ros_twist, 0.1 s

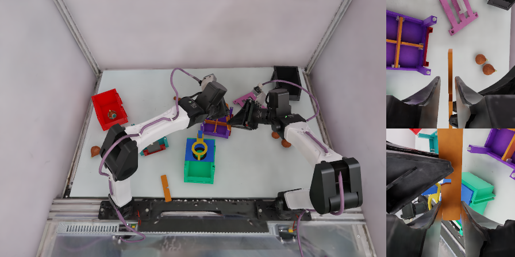R 299 -113 192, 40 79 -46, 16 -56 -81, 23. L 346 -87 201, 65 -42 -63, -3 -84 53, 17. Camera -174 13 968, 50 3 -87, 1 -100 -3

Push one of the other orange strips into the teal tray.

right_twist: {linear: {x: 0.000, y: 0.000, z: 0.000}, angular: {x: 0.00, y: 0.00, z: 0.00}}
right_gripper: {position: 0.000}
left_twist: {linear: {x: -0.002, y: 0.000, z: -0.004}, angular: {x: 0.02, y: 0.00, z: 0.00}}
left_gripper: {position: 0.000}
